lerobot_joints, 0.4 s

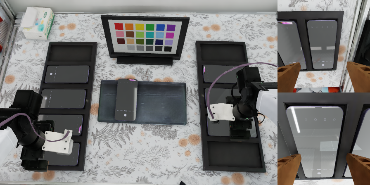R joints 2 95 54 -47 -1 -88, 274 -298 34, 3 1 -100, 100 -1 3, 87. L joints -2 67 45 -70 0 89, 159 296 94, -3 -2 -100, -100 0 3, 88. Camera -6 -3 863, 42 3 -91, 2 -100 -2
{"right_j1.pos": 1.6, "right_j2.pos": 94.7, "right_j3.pos": 53.6, "right_j4.pos": -47.1, "right_j5.pos": -0.6, "right_j6.pos": -88.1, "right_grip.pos": 89, "left_j1.pos": -1.7, "left_j2.pos": 66.6, "left_j3.pos": 44.9, "left_j4.pos": -69.8, "left_j5.pos": -0.2, "left_j6.pos": 88.5, "left_grip.pos": 90}

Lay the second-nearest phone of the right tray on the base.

{"right_j1.pos": 1.8, "right_j2.pos": 92.2, "right_j3.pos": 52.0, "right_j4.pos": -47.5, "right_j5.pos": -0.5, "right_j6.pos": -87.4, "right_grip.pos": 90, "left_j1.pos": -1.7, "left_j2.pos": 66.6, "left_j3.pos": 44.9, "left_j4.pos": -69.8, "left_j5.pos": -0.2, "left_j6.pos": 88.5, "left_grip.pos": 90}
